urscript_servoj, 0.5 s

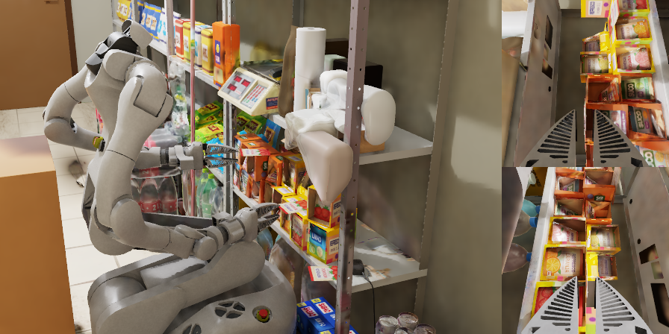R joints -104 -20 -23 -100 -85 -5 -29, 422 -35 116, 91 41 -1, 1 0 100, 29. L joints 124 20 -19 -114 71 -23 26, 398 284 211, 96 -29 0, -1 0 -100, 29. Camera -303 -1646 915, 35 87 -34, 93 -37 0
servoj([-1.8138, -0.3578, -0.4099, -1.7460, -1.4783, -0.0792, -0.4980]) # right
rq_move(194) # right
servoj([2.1614, 0.3531, -0.3278, -1.9931, 1.2375, -0.4044, 0.4580]) # left
rq_move(193) # left

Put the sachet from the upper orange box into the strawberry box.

servoj([-1.7597, -0.3323, -0.4200, -1.7206, -1.4789, -0.0845, -0.4663]) # right
rq_move(191) # right
servoj([2.0979, 0.3494, -0.2938, -1.9795, 1.2461, -0.3776, 0.4248]) # left
